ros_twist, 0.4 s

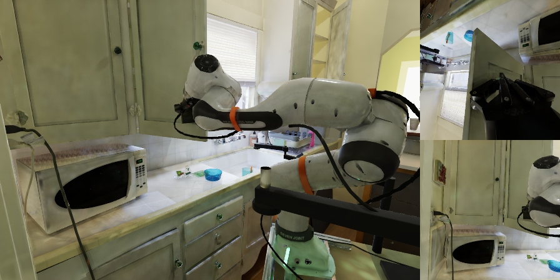R 442 -13 454, 55 -66 -51, 76 65 -2, 0. Camera 8 795 549, 37 -90 -21, -93 -38 0

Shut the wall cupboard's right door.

twist: {linear: {x: 0.002, y: -0.149, z: 0.002}, angular: {x: 0.05, y: 0.05, z: 0.14}}
gripper: {position: 0.000}
